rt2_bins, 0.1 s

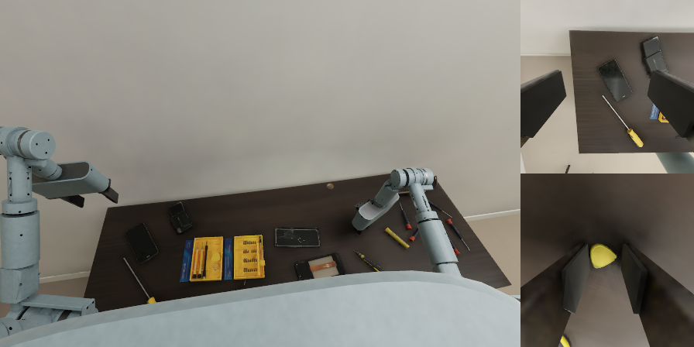R 380 -440 12, 1 0 -100, 44 -90 0, 32. L 469 402 257, 21 -1 -98, 0 -100 1, 88. Base. Head -9 52. Camera 25 -11 864, 61 -8 -79, -14 -99 0

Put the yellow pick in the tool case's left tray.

0 128 128 128 128 128 128 177 128 128 128 128 128 128 3 128 128 128 128 128
